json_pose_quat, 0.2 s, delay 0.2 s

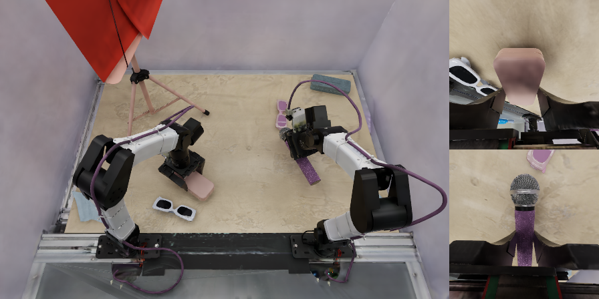R 311 -252 71, 44 17 -88, 39 -92 2, 39. L 219 119 39, -5 3 -100, 80 -59 -6, 69. Camera -165 8 944, 49 0 -87, 0 -100 0
{"right": {"position": [0.311, -0.252, 0.071], "rotation": [0.041, -0.950, -0.196, -0.242], "gripper": 0.039}, "left": {"position": [0.219, 0.119, 0.039], "rotation": [0.025, -0.893, -0.449, 0.018], "gripper": 0.069}}

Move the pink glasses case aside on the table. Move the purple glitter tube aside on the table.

{"right": {"position": [0.285, -0.278, 0.033], "rotation": [0.055, -0.945, -0.213, -0.244], "gripper": 0.000}, "left": {"position": [0.224, 0.125, 0.018], "rotation": [0.007, -0.900, -0.436, 0.011], "gripper": 0.028}}
